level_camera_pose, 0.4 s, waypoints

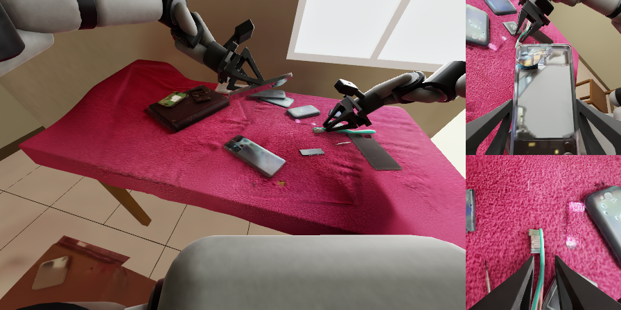R 308 310 432, -65 76 5, 7 -1 100, 24. L 57 173 417, 85 45 -28, 9 -63 -77, 72. Base. Camera 329, 0 72 70, 100 -1 0
R577578358435576505507499600024 L514543354585545472509437423072 B500500500

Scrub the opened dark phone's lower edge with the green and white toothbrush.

R577579358435576505507500600026 L514543354585545472509437423055
